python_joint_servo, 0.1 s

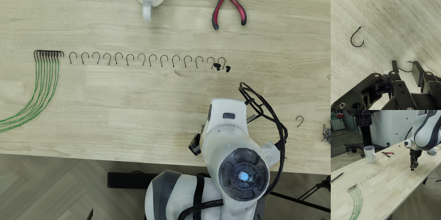R joints -16 38 2 -130 -7 168 -48, 496 -110 13, 0 0 -100, -66 75 0, 28. Camera 645 -10 751, -15 2 -99, 1 -100 -2
arm.servo_j([-0.276, 0.656, 0.035, -2.265, -0.122, 2.930, -0.843])
arm.gripper.move(0.028)

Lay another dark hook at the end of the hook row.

arm.servo_j([-0.273, 0.650, 0.034, -2.265, -0.116, 2.923, -0.834])
arm.gripper.move(0.000)
